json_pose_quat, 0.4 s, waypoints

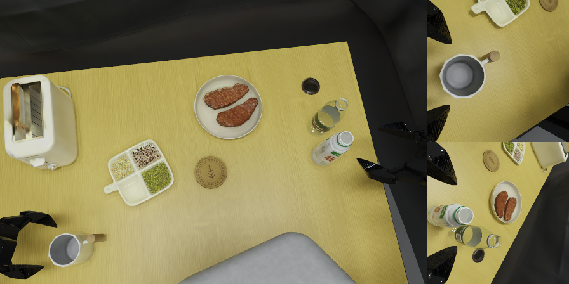R 345 -357 235, 55 53 -64, 69 -73 -1, 92. L 210 432 122, -17 -47 -87, -94 35 0, 92. Camera 183 29 1017, 26 -4 -96, -13 -99 0
{"right": {"position": [0.345, -0.357, 0.235], "rotation": [0.159, -0.843, -0.334, -0.391], "gripper": 0.092}, "left": {"position": [0.210, 0.432, 0.122], "rotation": [0.210, 0.551, -0.794, 0.147], "gripper": 0.092}}

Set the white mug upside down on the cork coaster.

{"right": {"rotation": [0.159, -0.842, -0.334, -0.392]}, "left": {"position": [0.198, 0.411, 0.069], "rotation": [0.215, 0.534, -0.806, 0.140]}}
